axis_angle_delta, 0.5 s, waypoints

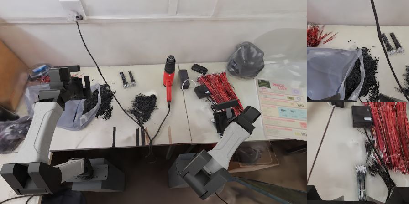R 175 -410 106, 60 -1 -80, 15 -98 13, 44. L 331 270 216, 71 0 -70, 1 -100 1, 74. Camera -109 -43 877, 50 -3 -87, -6 -100 1

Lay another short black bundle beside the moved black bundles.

right position: -1.8 -3.3 -1.8; rotation: -0.30 -0.16 0.94 1.9
